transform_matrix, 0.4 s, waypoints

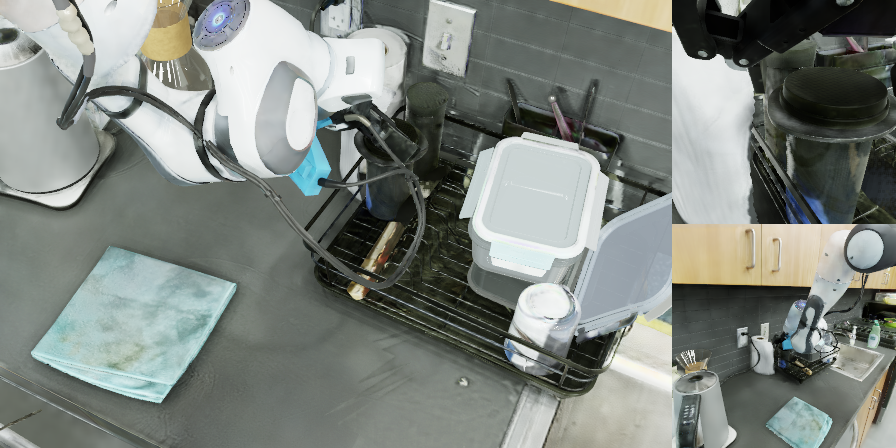R 707 -162 174, 54 -35 -77, -54 -84 0, 89. Camera -51 -419 918, 60 27 -76, 41 -91 0
matrix: 0.648 -0.537 0.540 0.707 -0.411 -0.844 -0.345 -0.162 0.641 0.001 -0.767 0.174; gripper: 0.089

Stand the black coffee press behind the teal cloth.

matrix: 0.648 -0.537 0.540 0.707 -0.412 -0.844 -0.345 -0.163 0.641 0.002 -0.768 0.174; gripper: 0.036
